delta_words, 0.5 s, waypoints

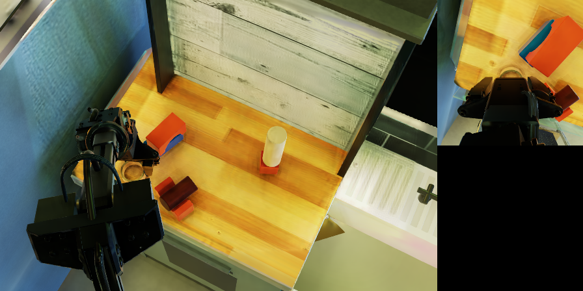R -138 807 328, 1 100 6, 99 -1 -10, 50. Camera 843, 0 91 41, 100 0 0

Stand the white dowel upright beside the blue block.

R right 142 up 98 near 17 tipnear 1 close 3
